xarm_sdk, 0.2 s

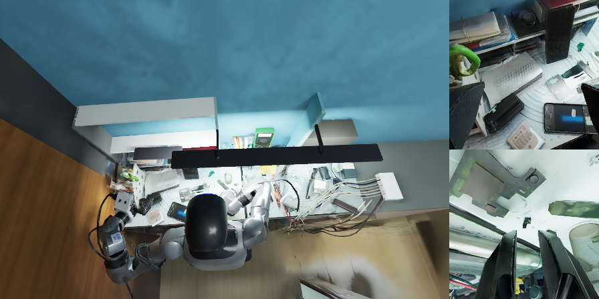R 198 -94 36, 29 -29 -91, 70 72 -1, 18. L 161 274 258, 76 -30 -58, -36 -93 1, 82. Camera -25 -38 1046, 42 -2 -91, -6 -100 -1
right.set_servo_cartesian([198.3, -94.5, 35.6, -179.5, 24.0, 136.0])
right.set_gripper_position(185)
left.set_servo_cartesian([160.6, 274.4, 257.9, 179.1, -54.4, -20.6])
left.set_gripper_position(850)

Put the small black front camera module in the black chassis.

right.set_servo_cartesian([202.5, -97.4, 37.5, -180.0, 24.9, 135.1])
right.set_gripper_position(174)
